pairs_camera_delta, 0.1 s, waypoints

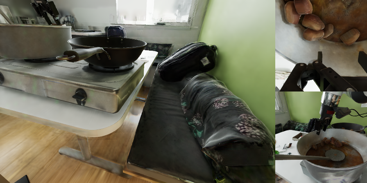R -477 -390 636, 10 66 75, -92 -22 32, 68. Camera 287, 5 -87 -50

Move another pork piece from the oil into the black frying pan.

position x=-26 y=+11 z=+29 rotation rx=+1.3 ry=+1.9 rz=+1.5 grip=-1
